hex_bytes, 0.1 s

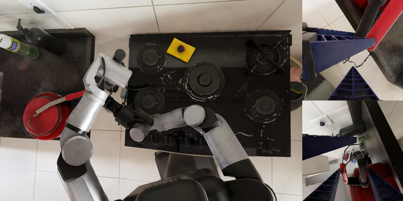R -392 787 89, -79 0 61, -18 95 -24, 61. L -348 803 136, -50 87 -5, -72 -38 58, 0. Camera 896, -15 99 7, 99 15 0

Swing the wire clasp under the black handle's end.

800800800800800800C7E7FF80B7E5800800800FFF
